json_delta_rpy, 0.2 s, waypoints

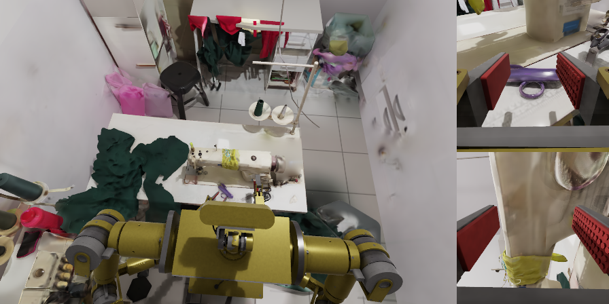R 352 -110 172, 99 9 -11, -11 -1 -99, 69. L 273 65 69, 79 -49 -36, -53 -85 0, 46. Camera -40 21 1326, 42 2 -91, 8 -100 1

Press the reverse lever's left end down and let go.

{"done": true}
